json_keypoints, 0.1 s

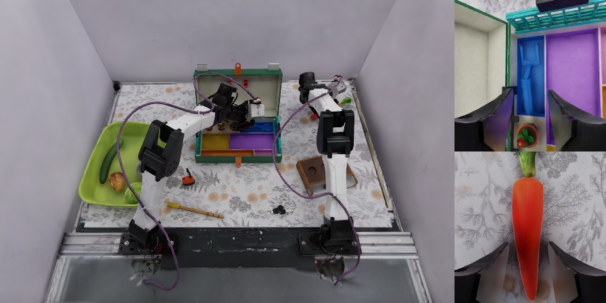R 569 -381 25, 33 -71 -62, -91 -40 -2, 46. L 450 -58 106, 21 -80 -56, -94 -1 -34, 43. Camera -209 11 972, 51 3 -86, 1 -100 -3
{"right": {"points": [529.6, -295.7, 98.7, 599.1, -368.2, 25.4, 539.1, -394.7, 24.0]}, "left": {"points": [425.5, 38.5, 172.7, 421.1, -58.0, 95.0, 479.9, -57.6, 116.3]}}

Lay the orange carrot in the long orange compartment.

{"right": {"points": [530.7, -298.2, 98.4, 600.1, -370.9, 25.1, 540.1, -397.3, 23.9]}, "left": {"points": [425.5, 38.5, 172.7, 420.8, -58.0, 94.9, 480.2, -57.6, 116.4]}}
